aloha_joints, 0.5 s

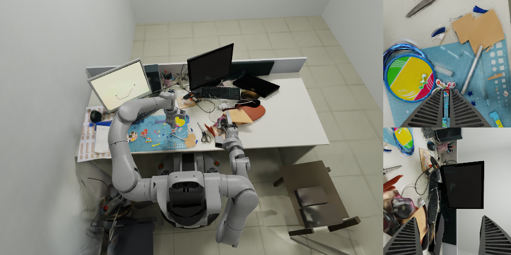R joints -126 13 10 -168 -82 16 56, 439 -240 286, 94 2 -33, 33 2 94, 119. L joints -18 17 128 -79 -45 35 -52, 548 95 48, 0 0 -100, -99 17 0, 9. Camera -189 -26 1308, 50 -1 -87, -4 -100 -2
[-0.322, 0.303, 2.241, -1.377, -0.788, 0.604, -0.912, 0.08, -2.201, 0.225, 0.182, -2.939, -1.433, 0.277, 0.973, 0.99]

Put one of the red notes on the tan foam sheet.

[-0.240, 0.146, 2.084, -1.463, -0.868, 0.883, -0.785, 0.06, -2.201, 0.225, 0.182, -2.939, -1.433, 0.277, 0.973, 0.99]
